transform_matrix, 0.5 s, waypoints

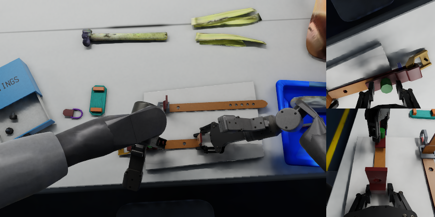R 409 -111 34, -6 86 -51, 100 7 -1, 31. L 407 30 54, -1 -2 -100, 33 94 -2, 43. Camera 279 3 850, 28 -2 -96, -6 -100 0
right matrix: -0.032 0.998 -0.063 0.409 0.513 0.070 0.856 -0.111 0.858 -0.005 -0.514 0.034; gripper: 0.031
left matrix: -0.943 0.332 -0.015 0.407 0.333 0.943 -0.021 0.030 0.007 -0.025 -1.000 0.054; gripper: 0.043

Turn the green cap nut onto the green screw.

right matrix: -0.034 0.998 -0.057 0.409 0.517 0.066 0.854 -0.112 0.856 0.000 -0.518 0.034
left matrix: -0.937 -0.349 -0.010 0.406 -0.349 0.937 -0.006 0.033 0.012 -0.002 -1.000 0.054; gripper: 0.044
